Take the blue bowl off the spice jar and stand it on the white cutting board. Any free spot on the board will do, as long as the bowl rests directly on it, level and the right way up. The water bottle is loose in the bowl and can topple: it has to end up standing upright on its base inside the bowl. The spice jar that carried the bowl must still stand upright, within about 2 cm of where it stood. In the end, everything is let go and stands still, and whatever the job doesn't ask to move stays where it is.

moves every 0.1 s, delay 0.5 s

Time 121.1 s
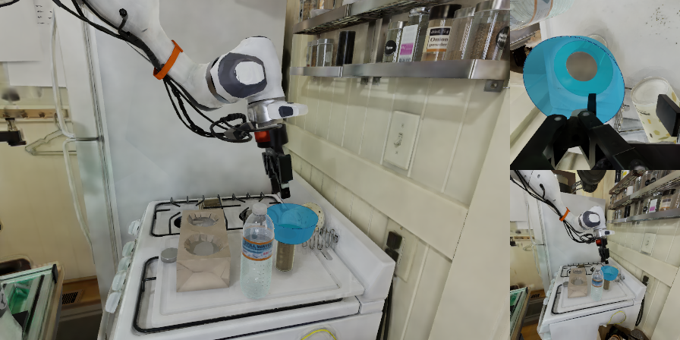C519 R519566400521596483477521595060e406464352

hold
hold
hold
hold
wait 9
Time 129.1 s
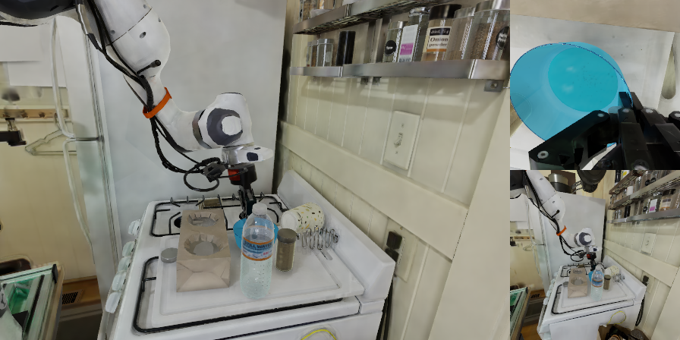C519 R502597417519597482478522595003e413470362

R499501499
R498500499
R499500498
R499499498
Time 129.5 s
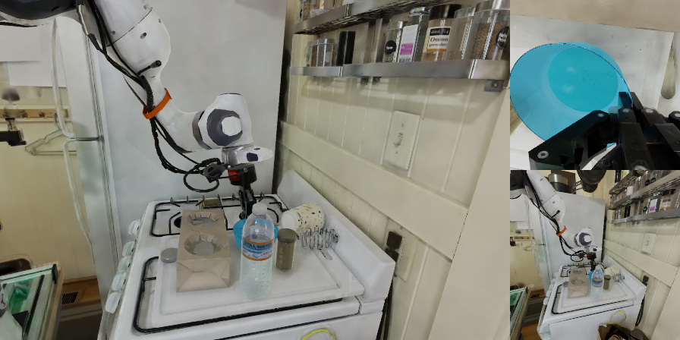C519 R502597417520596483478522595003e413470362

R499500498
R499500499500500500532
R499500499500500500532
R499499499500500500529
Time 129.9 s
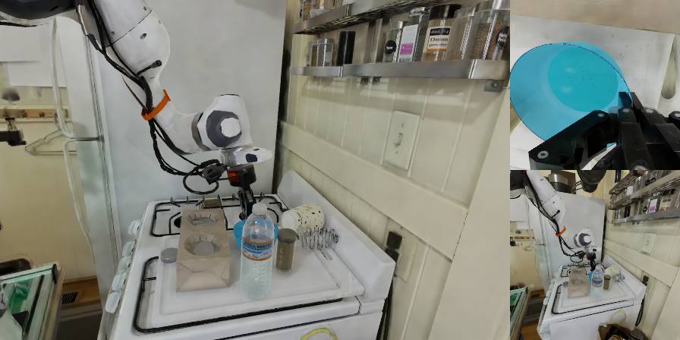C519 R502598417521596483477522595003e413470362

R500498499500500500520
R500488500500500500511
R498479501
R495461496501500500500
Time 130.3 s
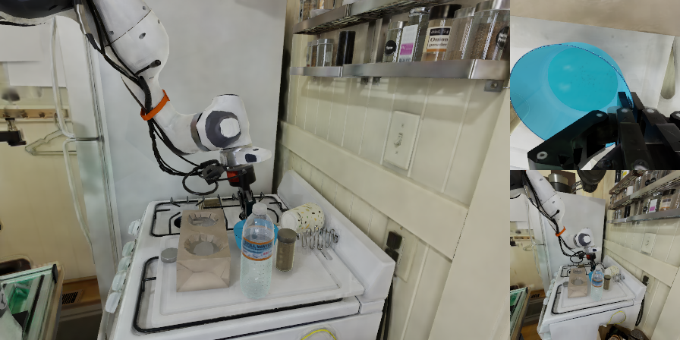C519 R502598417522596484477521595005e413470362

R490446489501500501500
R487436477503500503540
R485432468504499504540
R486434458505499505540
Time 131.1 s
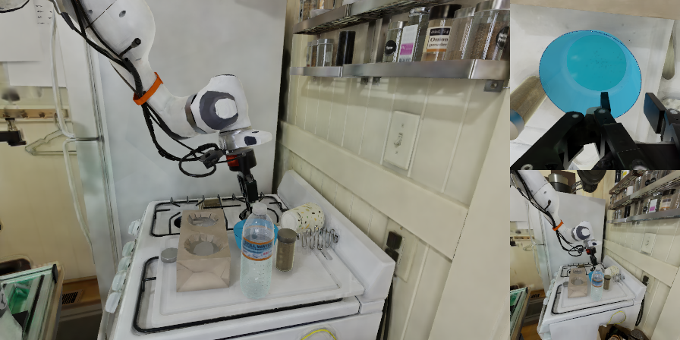C519 R502583414524596486478520596042e405465356

R492454446507498505500
R493461451507497504500
R494468457506497504500
R495474463506497504500
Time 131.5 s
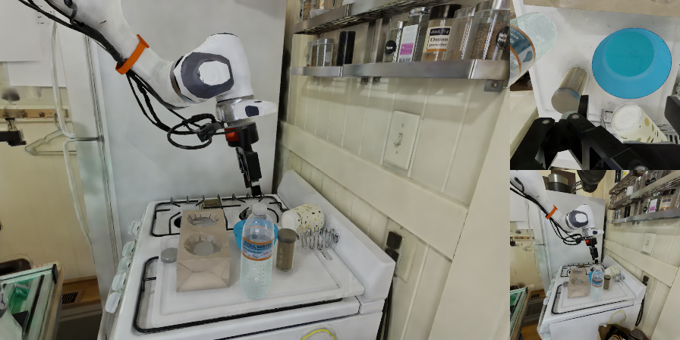C519 R502564399523597491479514597078e392460346

R495484478505497504500
R497495481505497504500
R499503483504497504500
R501507483504497504500
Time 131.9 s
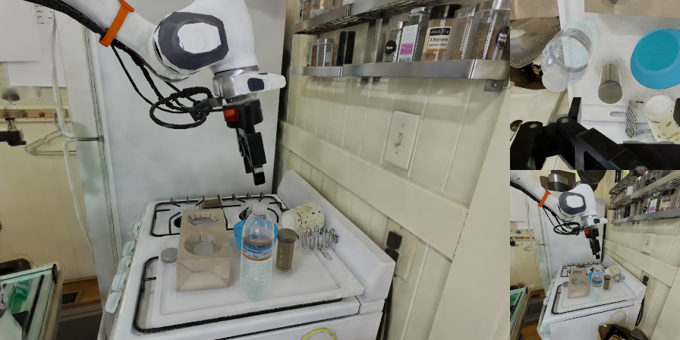C519 R503550381521598496479509597087e381458338

R502506484505497504500
R503504489505497503500
R504506496504497502500
R504508502503497501500
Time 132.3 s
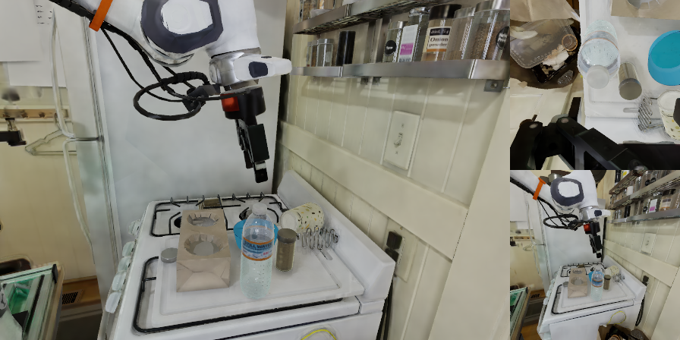C519 R503545371521598499479506598087e377458334

R504509506503497501500
R505510507503498501500
R506511506503498501500
R507511506503498501500
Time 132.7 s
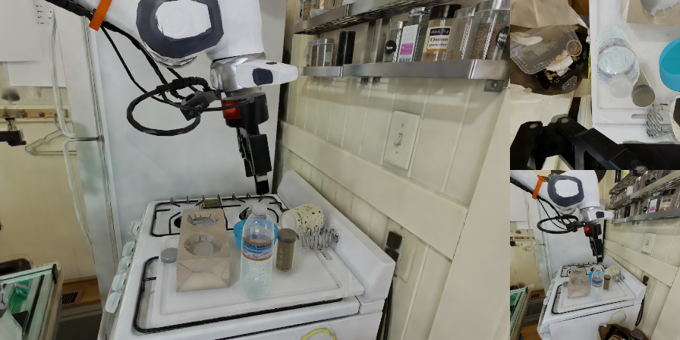C519 R503547364518598501479503598087e377458333

R507509505503498501500
R506506506503498501500
R506503506503498501500
R505501506503497501500
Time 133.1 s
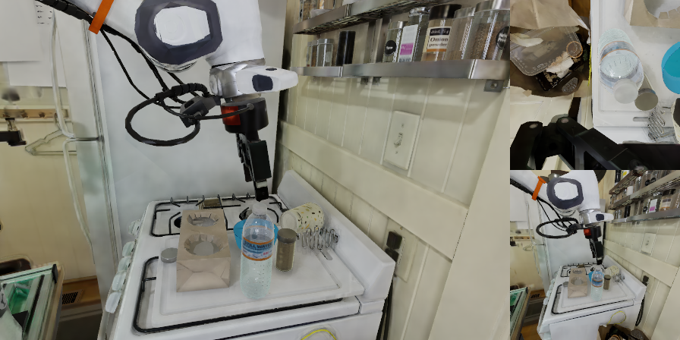C519 R503550363518598501479503598087e377458333

R505501506503497501500
R505501506503498501500
R506500504
R505500503
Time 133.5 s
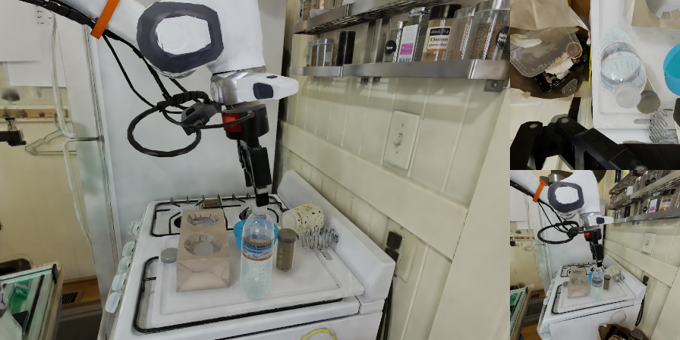C519 R503552363518598501479503598087e378458333

R505499502
R504498502
R502498501
hold
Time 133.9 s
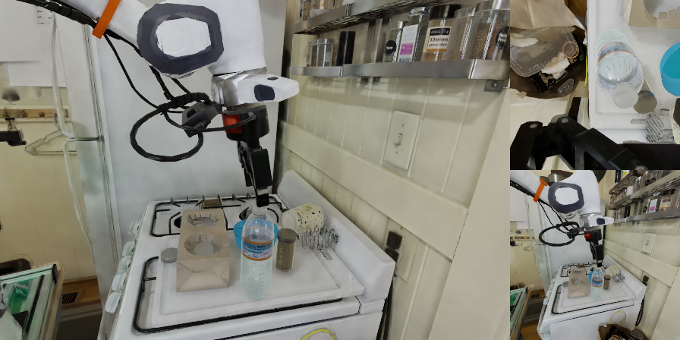C519 R503552364517598503477501597087e379458333

hold
R498500500
R497500500
R497500500
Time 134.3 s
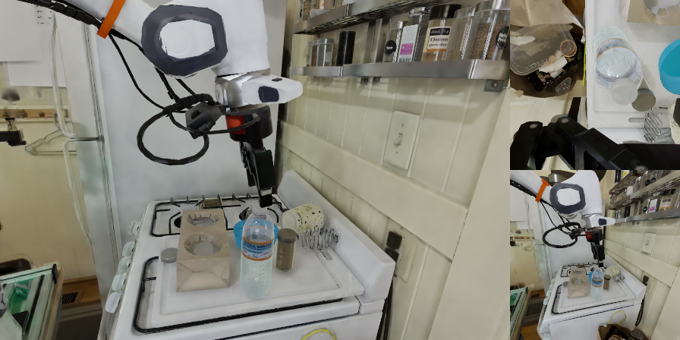C519 R505553364517598504477500597087e380458334

R497500500
R497500500
R497500500
R498500500
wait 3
R499505500
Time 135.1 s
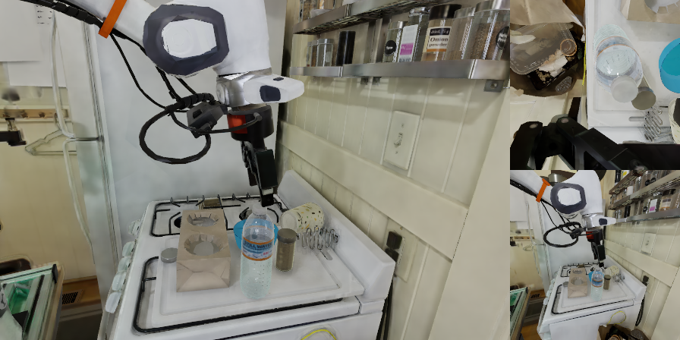C519 R505552364517598504477500597087e380458334

R499509500
R499512500
R499512500
R501513500
R503513501
R504514501
R505515501
R505512501
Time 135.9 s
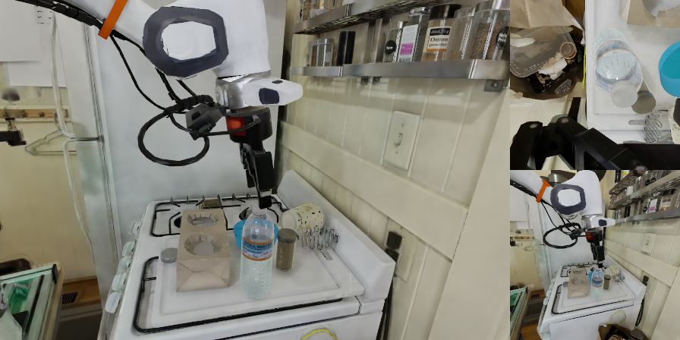C519 R504554364516599504477500597087e381458334

R505509501
R505506501
R504505501501500498460
R503504500500500498460
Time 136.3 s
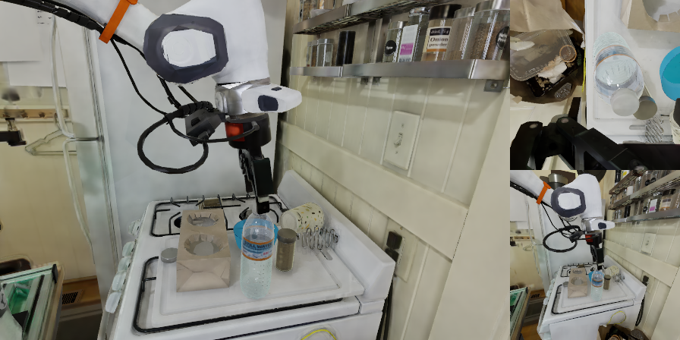C519 R504556364515599503477500597087e381458334

R501503500500500499460
R501501499500500499460
R500500499500500500460
R500499499500500500460
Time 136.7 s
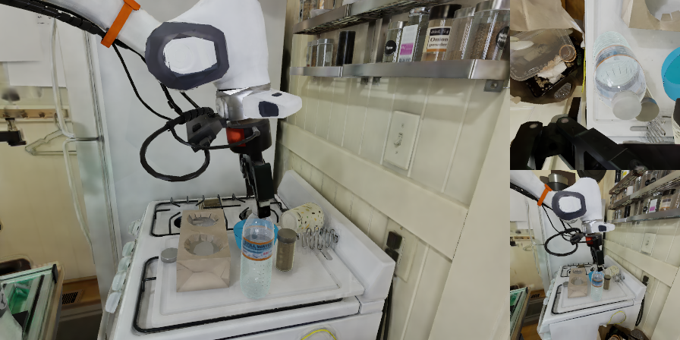C519 R504558365516599504477500597085e382458335

R500499499500500500460
R500499499500500500464
R500499500500500500472
R500499500500500500472
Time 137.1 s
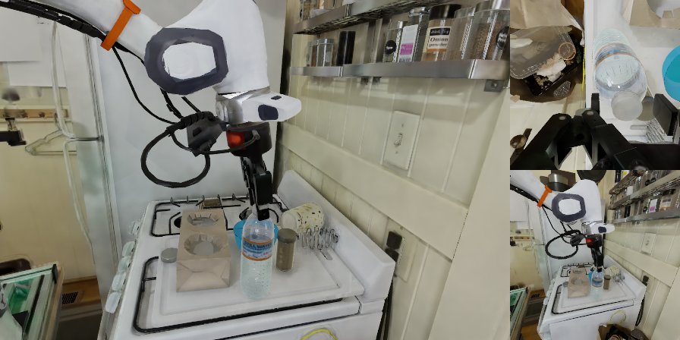C519 R505559365517598504477500597050e382458335

R500499500500500500472
hold
hold
hold
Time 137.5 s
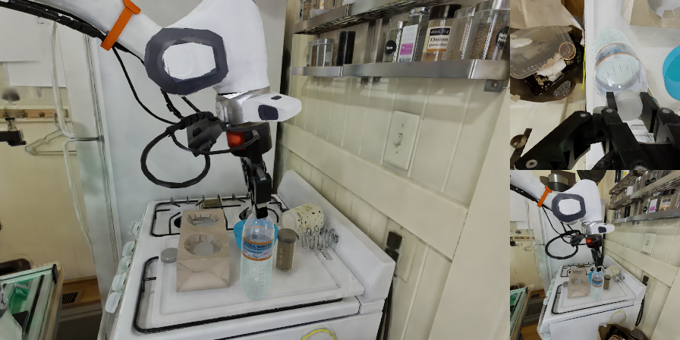C519 R505559365517598504477500597027e382458335

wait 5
R500490500
R500481501
R500463510
R499447520
R499447532
R498453542
R498464547
R499478535
R500486536
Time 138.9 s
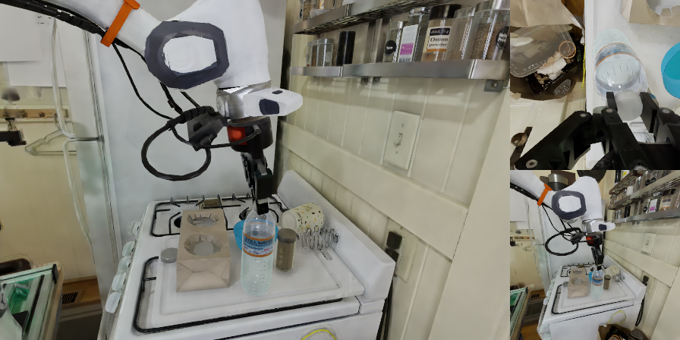C519 R505555365517598504477500597027e382458335

R502491539
R503493547
R504494539
R504500540
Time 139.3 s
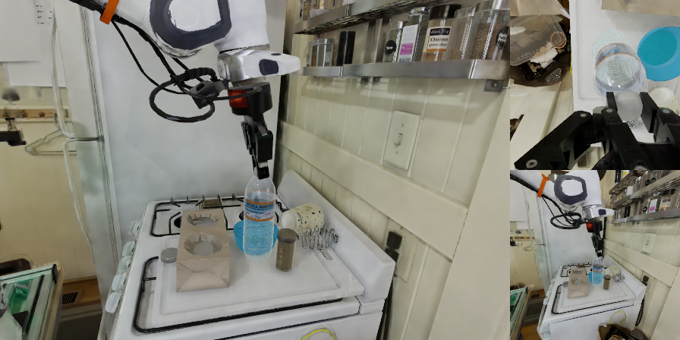C519 R505542376518598505475500597027e380458335

R504505541
R504508546
R504506537
R506514529
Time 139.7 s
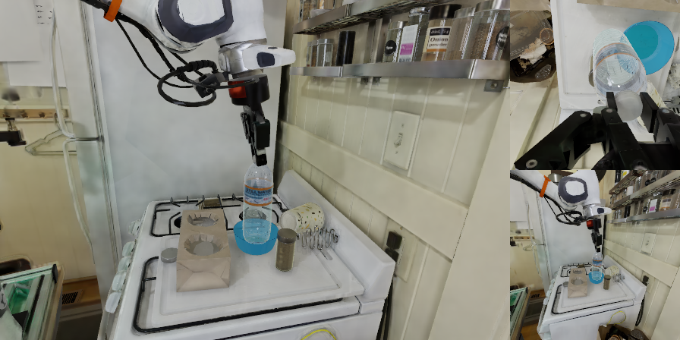C519 R504540386518598505475500597027e381458337

R507519519
R507523515
R506523513
R503520512
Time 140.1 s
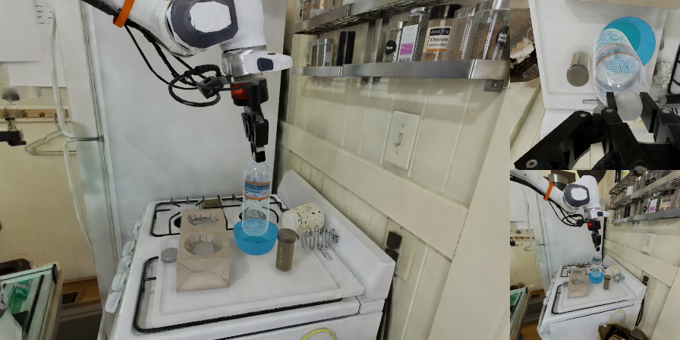C519 R504542397517598504475500597027e386458340

R501516510
R500512508
R500510506
R500509505
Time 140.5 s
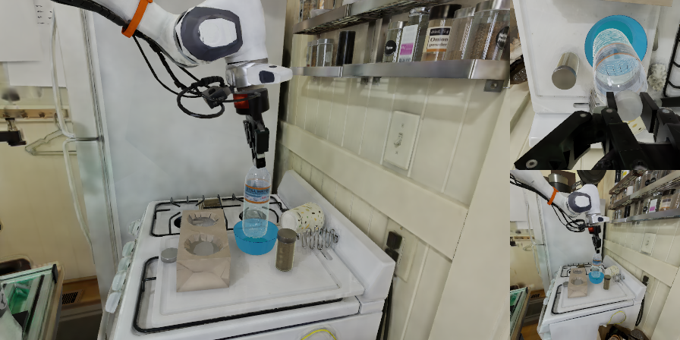C519 R505548402516599504476500597027e390459343

R500509505
R500509505
R500507505
R501504505
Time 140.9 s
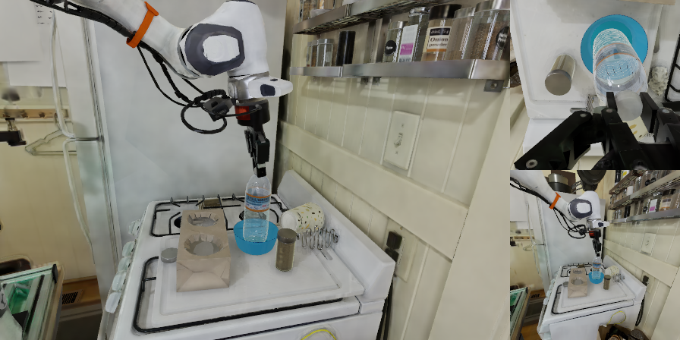C519 R505554403516599504476500597027e392459345

R501501505
R501499505
R501499505
R500499505
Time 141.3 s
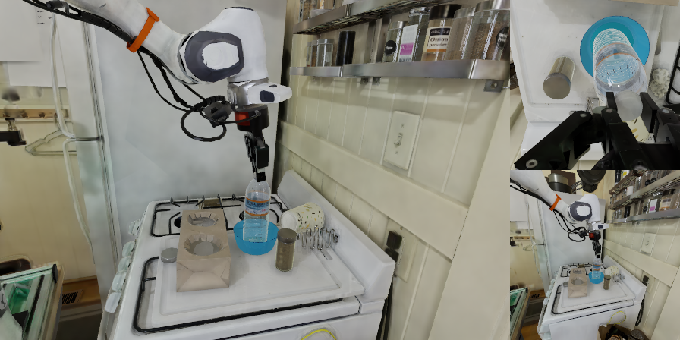C519 R505557403516599504476500597027e393460345

R500499504
R500500503
hold
hold
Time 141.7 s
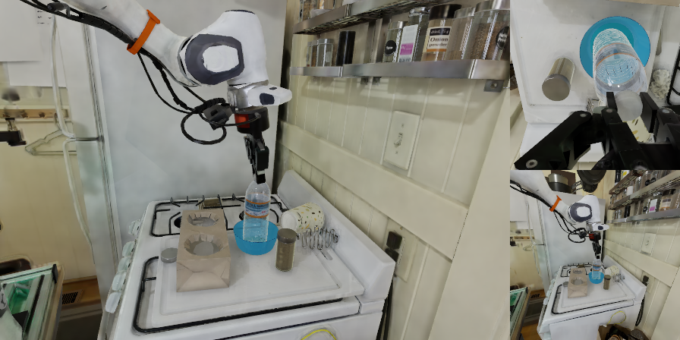C519 R505557403516599504476500597027e393460345

R501500498
hold
hold
hold
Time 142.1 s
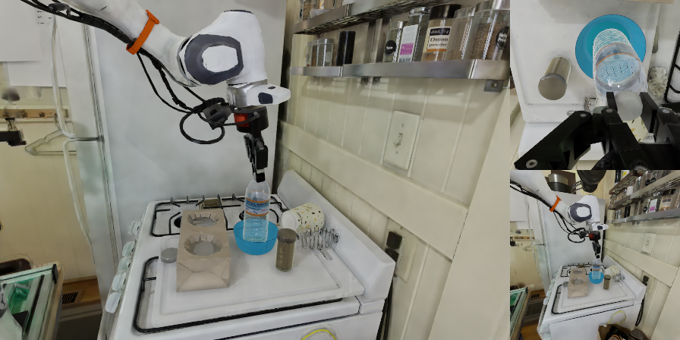C519 R505557405517599505477499597027e393460345

R500500499500500500540
R500500499500500500540
R500500499500500500540
R499500499500500500540
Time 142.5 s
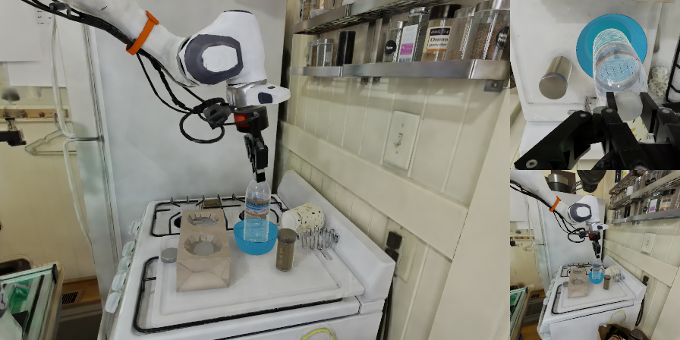C519 R505557405517598504477500597027e393460345

R498492498499500501540
R496484498499500501533
R493468497499500501524
R489455496499500501515
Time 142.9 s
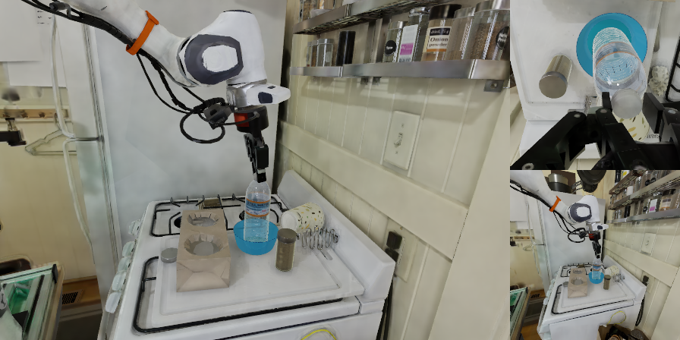C519 R506557405517598504477500597040e393460345

R488453496499500502506
R487457497
R489474498
R492488500
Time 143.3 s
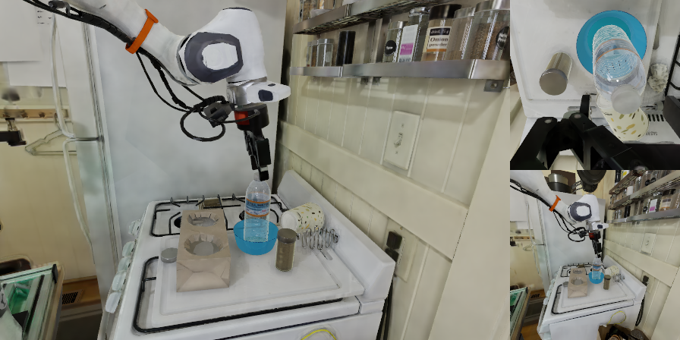C519 R506555405518598504477500597076e392459345

R494499501
R495502501
R496503502
R496503502
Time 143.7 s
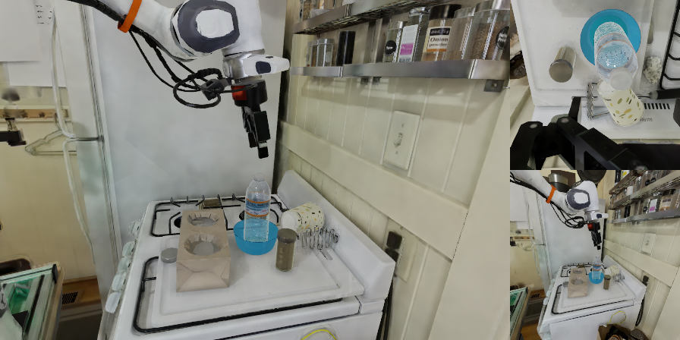C519 R504542404519598504477500597086e388459342

R497502502
R499501502
R500500502
R501500502
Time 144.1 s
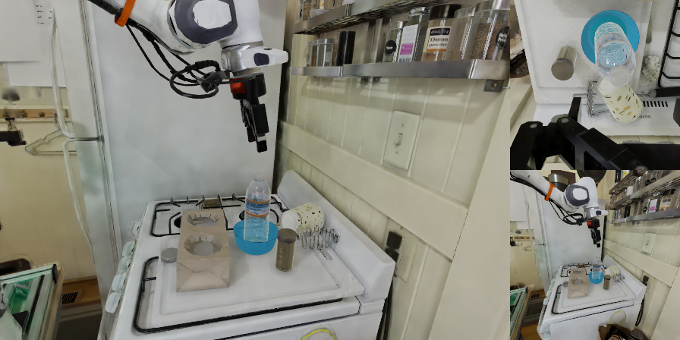C519 R503539404519598504477500597086e386458342

hold
hold
hold
hold
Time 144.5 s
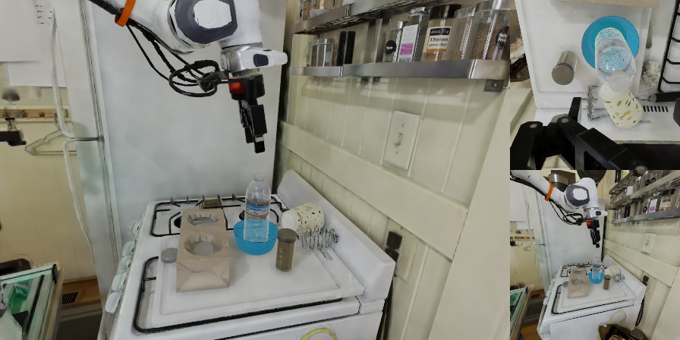C519 R502540404517598503477501597086e387458342

hold
hold
hold
hold
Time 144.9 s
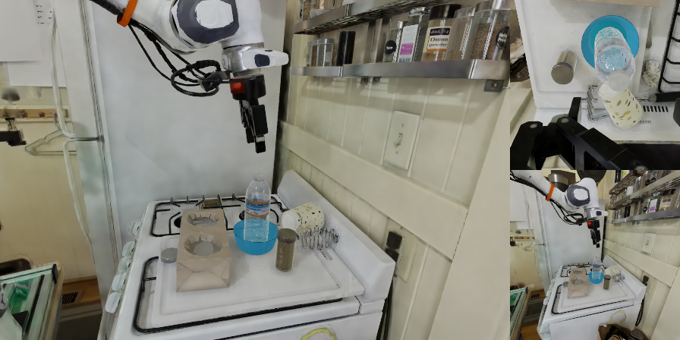C519 R503540404517599503477501597086e387459342

hold
hold
hold
hold
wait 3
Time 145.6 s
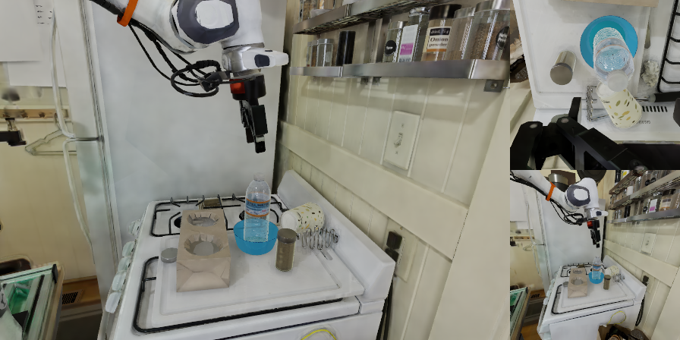C519 R502540404516599503477500597086e387459342

done
